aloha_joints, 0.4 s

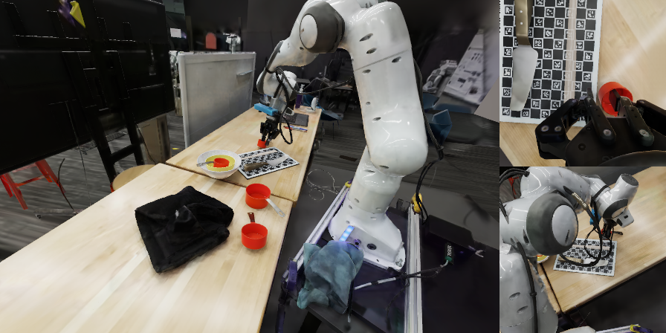R joints 6 30 -40 -115 44 123 48, 515 -250 44, 7 31 -95, 94 -33 -3, 34. Camera 32 588 474, 48 -71 -52, -80 -60 8
[0.105, 0.515, -0.705, -2.002, 0.764, 2.155, 0.833, 0.38]

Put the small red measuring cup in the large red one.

[0.104, 0.536, -0.700, -2.005, 0.770, 2.193, 0.827, 0.00]
